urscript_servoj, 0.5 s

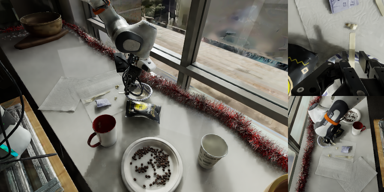R joints 8 35 -12 -116 20 132 10, 508 -11 51, -29 15 -95, 47 88 0, 27. Camera 142 -534 593, 50 54 -67, 74 -67 1
servoj([0.1335, 0.6110, -0.2071, -2.0294, 0.3447, 2.3050, 0.1754])
rq_move(178)

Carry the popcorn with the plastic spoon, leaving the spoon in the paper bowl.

servoj([0.1409, 0.5849, -0.2142, -2.0457, 0.3351, 2.3025, 0.1838])
rq_move(180)
